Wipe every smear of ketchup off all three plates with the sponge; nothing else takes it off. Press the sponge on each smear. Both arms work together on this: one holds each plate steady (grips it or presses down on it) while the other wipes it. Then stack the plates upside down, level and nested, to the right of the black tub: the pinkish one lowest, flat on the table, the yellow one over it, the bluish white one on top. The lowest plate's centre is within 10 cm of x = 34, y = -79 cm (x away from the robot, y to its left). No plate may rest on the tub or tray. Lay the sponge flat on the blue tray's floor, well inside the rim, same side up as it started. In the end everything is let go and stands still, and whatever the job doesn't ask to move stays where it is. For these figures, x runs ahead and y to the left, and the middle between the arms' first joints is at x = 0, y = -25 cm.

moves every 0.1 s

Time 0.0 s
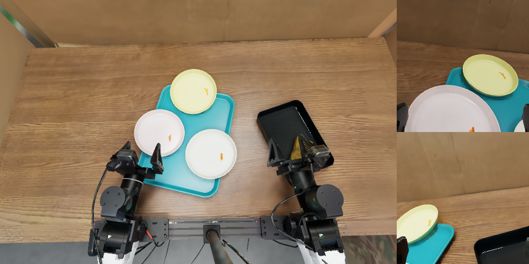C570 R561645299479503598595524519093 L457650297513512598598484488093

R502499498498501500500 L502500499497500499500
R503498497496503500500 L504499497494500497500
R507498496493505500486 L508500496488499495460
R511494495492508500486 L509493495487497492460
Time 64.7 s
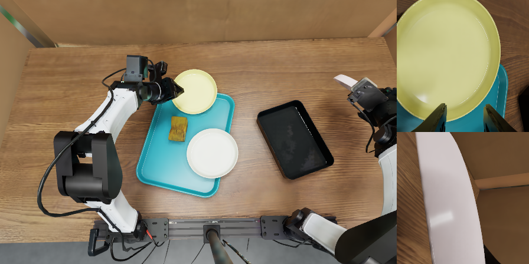C570 R627637331529546584544416531014 L480666350557572539579439498031

R530529484500499490490 L466518508491498513500
R531534485500499490490 L464518508490498514500
R527537485498499492490 L466517508491499513500
R527539485498499493490 L469517509492499512500
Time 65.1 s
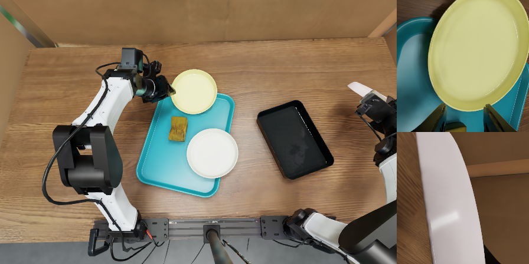C570 R639642327536537586532409526014 L472668350548582530585448506031

R528537486500499492490 L472519507492499511500
R529538485500500492490 L473520506492499511500
R517535488498500497490 L477518506494499509500
R513532489497499498490 L484517508497499506500
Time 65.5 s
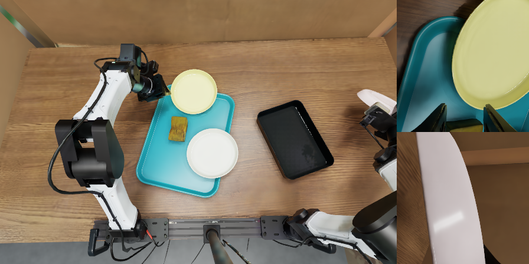C570 R649648323540530587523405522014 L468671350541588525589455510031

R514526491499499497490 L489517508498500505500
R516527491500500497490 L492518507498500504500
R512530491499500499490 L494518507498500503500
R508529492498500500490 L496516507498500503500
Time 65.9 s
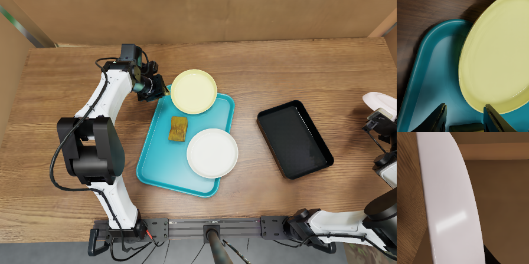C570 R654651322542524588516403519014 L467672351539589524590457510031

R506525493498500500490 L496515507
R503520494 L495513507
R502520495 L496513506
R504519495498501501490 L497513506
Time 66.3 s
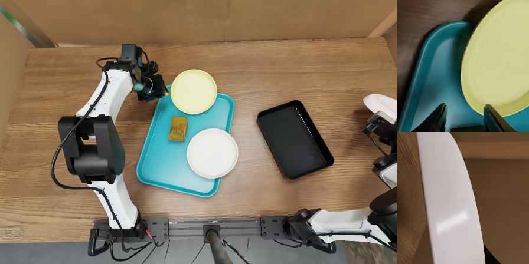C570 R657653321542522588513403518014 L467673352539589524590458510031

R506520495 L498514506
R506521494499501501490 L499515506
R505519495 L499515505
R503517496 L499514505
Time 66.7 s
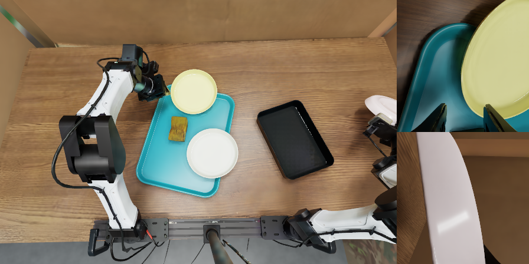C570 R659655320542520588511402517014 L467674352539589525590458510031

R501516496498501503490 L498513504
R500513497 L498513504
R500512497 L498513504
R500513496498502502490 L498513504
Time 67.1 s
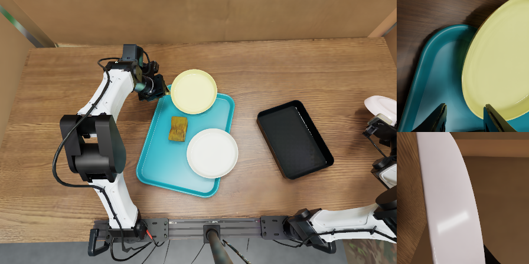C570 R659656320542520589511402517014 L467675353538589524590459510031

R500513496498502502490 L498511503
R500513496498502502490 L499505502
R501510497
R502505498
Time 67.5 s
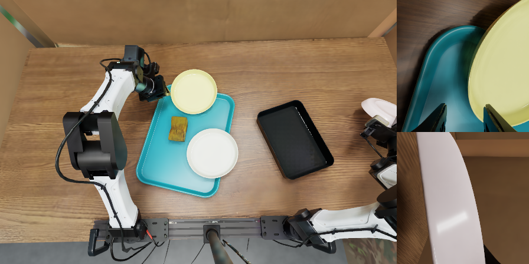C570 R658659320542522588513403518014 L466677353537590523591460511031

R502501498
R501500499
hold
hold
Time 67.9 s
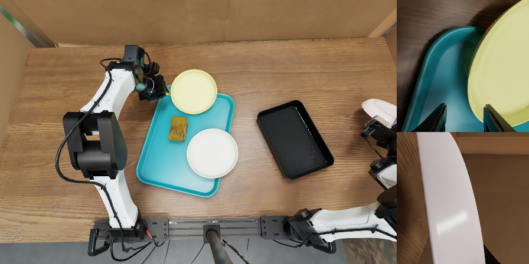C570 R659659319543523587514403519014 L466677353537590523591460511031

hold
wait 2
R498506502502499500490 L503507497
R497514503503499501490 L505514494498500499500
R496527507504499501490 L507521494497500499500
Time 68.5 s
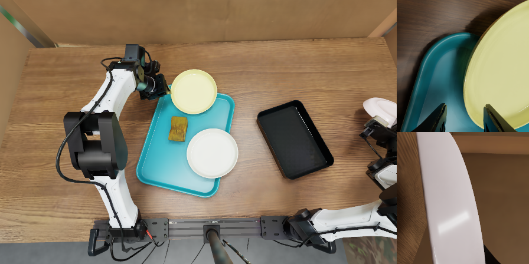C570 R659660320544518588509402515014 L467677355537589526591459509031

R495532509504498502490 L507527491494500500500
R496531509504499502490 L507529489494499500500
R495521508503499503490 L505524489494499500500
R496515508503499503490 L503518490495499500500
